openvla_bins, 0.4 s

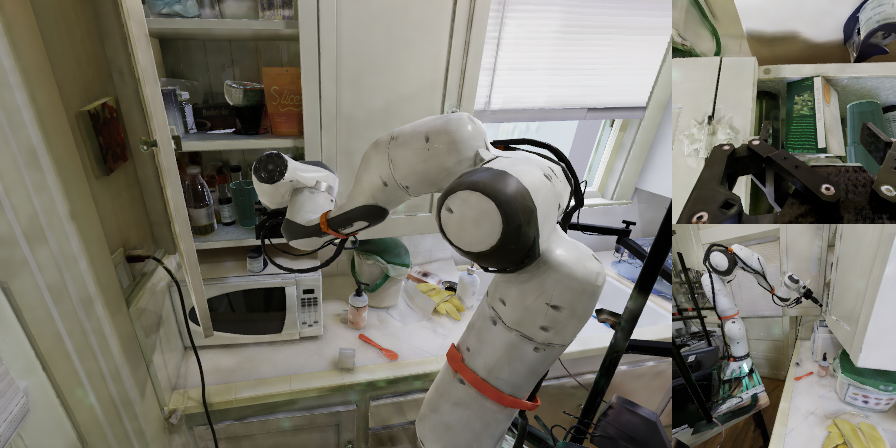R -152 -21 961, -7 25 96, -100 4 -8, 88. Camera 824, 0 -91 -41

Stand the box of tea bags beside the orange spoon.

125 128 150 128 128 128 254
